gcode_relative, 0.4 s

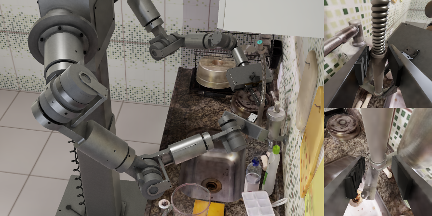R 679 -55 225, 43 63 -64, 83 -55 1, 37. L 686 -34 349, 40 -86 -32, -91 -42 0, 24. Base. Camera 496 -1475 1447, -10 77 -63, 99 13 0

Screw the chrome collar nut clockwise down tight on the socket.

T1 G91 G1 X6.6 Y10.7 Z-10.0 A0.0 B0.0 C0.0 S35.2
T2 G91 G1 X0.0 Y0.0 Z0.0 A0.0 B0.0 C0.0 S0.0
